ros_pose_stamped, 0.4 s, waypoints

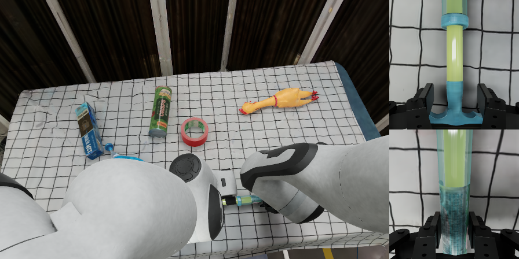R 320 -211 39, 0 21 -98, -100 -2 0, 26. L 316 -57 44, 0 -25 -97, -100 -1 0, 46. Camera 120 20 851, 50 -4 -87, -8 -100 0
right_pose: {position: {x: 0.3196, y: -0.2115, z: 0.0391}, orientation: {x: -0.709, y: 0.697, z: 0.073, w: 0.075}}
right_gripper: {position: 0.0265}
left_pose: {position: {x: 0.3157, y: -0.0574, z: 0.0441}, orientation: {x: 0.706, y: -0.696, z: 0.090, w: 0.089}}
left_gripper: {position: 0.0460}

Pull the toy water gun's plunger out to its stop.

right_pose: {position: {x: 0.3196, y: -0.2114, z: 0.0390}, orientation: {x: -0.709, y: 0.697, z: 0.074, w: 0.075}}
right_gripper: {position: 0.0000}
left_pose: {position: {x: 0.3166, y: -0.0590, z: 0.0377}, orientation: {x: 0.706, y: -0.696, z: 0.091, w: 0.089}}
